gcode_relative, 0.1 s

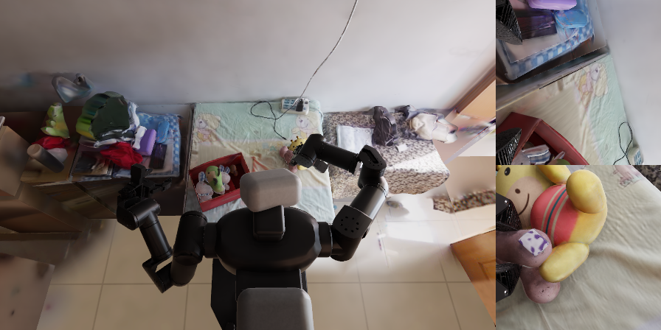R 534 -189 58, 39 5 -92, -78 56 -30, 33. L 374 448 222, 75 -29 -59, -38 -92 -3, 92. Camera -187 48 1382, 46 1 -89, 0 -100 -1

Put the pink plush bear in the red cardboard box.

T1 G91 G1 X0.0 Y0.0 Z0.0 A0.0 B0.0 C0.0 S0.0
